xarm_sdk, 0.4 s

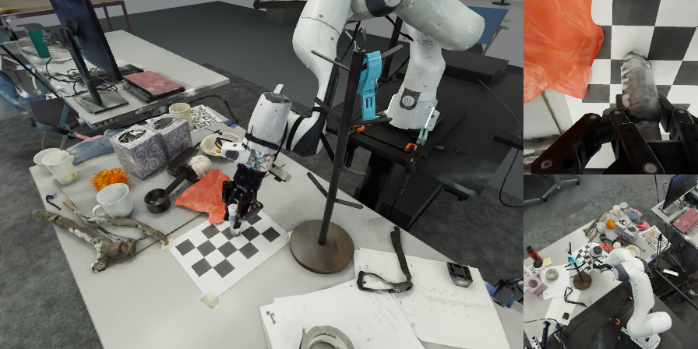R 769 -125 57, 47 -2 -89, 4 100 0, 35. Camera 1091 308 657, -55 -54 -64, -71 71 0
arm.set_servo_cartesian([768.9, -125.5, 56.5, -179.9, 27.7, 178.0])
arm.set_gripper_position(344)

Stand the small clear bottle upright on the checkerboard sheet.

arm.set_servo_cartesian([770.0, -125.4, 55.7, -180.0, 27.7, 177.8])
arm.set_gripper_position(64)
